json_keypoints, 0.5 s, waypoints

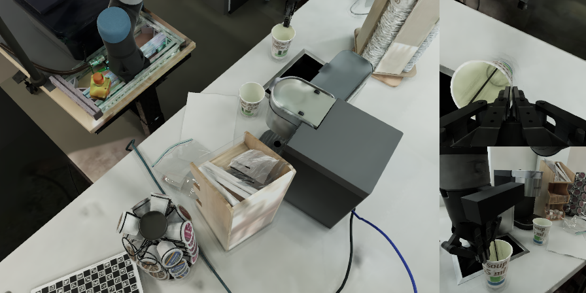R 453 441 142, 5 -12 -99, -37 92 -12, 4. Camera 935 -486 1105, -30 35 -89, 75 66 1
{"arm": {"points": [447.3, 454.4, 260.7, 457.3, 429.5, 143.2, 448.4, 451.7, 140.2]}}

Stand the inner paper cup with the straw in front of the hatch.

{"arm": {"points": [447.3, 455.9, 253.0, 457.0, 431.0, 135.4, 448.3, 453.0, 132.5]}}
